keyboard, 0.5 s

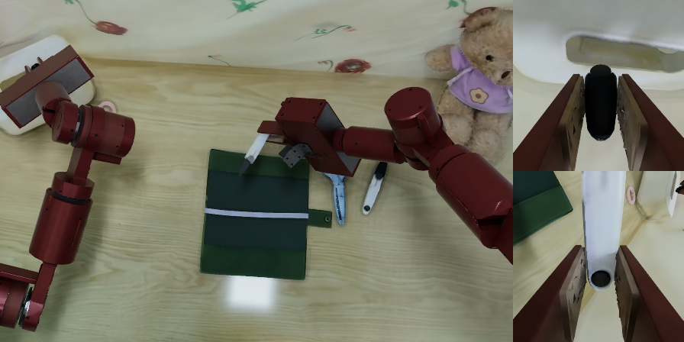R 23 962 255, -73 63 26, -50 -76 42, 16. L -383 987 375, -43 72 55, -79 -1 -61, 17. Camera 1106, 0 98 19, 100 0 0

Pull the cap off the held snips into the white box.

R> x16 L> a1 f13 w6 z11
